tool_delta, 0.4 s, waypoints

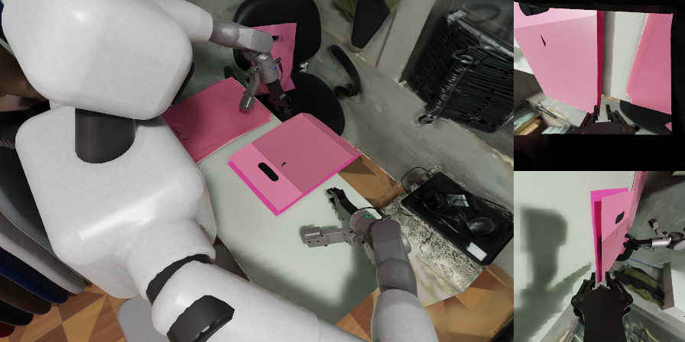R 212 805 472, -25 53 81, -35 -83 44, 24. L 99 823 806, 39 89 -24, -59 44 68, 19. Camera 869, 0 82 57, 100 0 0

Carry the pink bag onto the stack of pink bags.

R500500500500500500501 L493503501502500502501
